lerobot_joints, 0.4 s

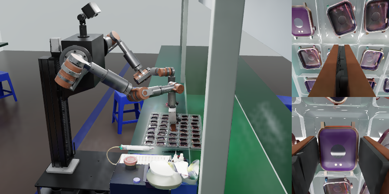R joints -35 101 57 -36 20 85 40, 517 -33 29, 8 0 -100, 0 -100 0, 37. L joints -129 -92 139 -78 -29 103 -63, 493 145 74, 0 -1 -100, 0 -100 1, 0. Camera 517 -1776 874, -10 93 -34, 99 10 0
{"right_j1.pos": -34.9, "right_j2.pos": 100.6, "right_j3.pos": 56.6, "right_j4.pos": -36.3, "right_j5.pos": 19.6, "right_j6.pos": 84.9, "right_j7.pos": 40.4, "right_grip.pos": 52, "left_j1.pos": -128.9, "left_j2.pos": -92.0, "left_j3.pos": 138.7, "left_j4.pos": -78.1, "left_j5.pos": -29.3, "left_j6.pos": 103.2, "left_j7.pos": -62.7, "left_grip.pos": 0}

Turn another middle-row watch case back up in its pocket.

{"right_j1.pos": -34.8, "right_j2.pos": 100.8, "right_j3.pos": 56.8, "right_j4.pos": -36.0, "right_j5.pos": 19.5, "right_j6.pos": 84.7, "right_j7.pos": 40.2, "right_grip.pos": 68, "left_j1.pos": -129.0, "left_j2.pos": -92.3, "left_j3.pos": 138.2, "left_j4.pos": -76.4, "left_j5.pos": -28.8, "left_j6.pos": 102.2, "left_j7.pos": -63.9, "left_grip.pos": 0}
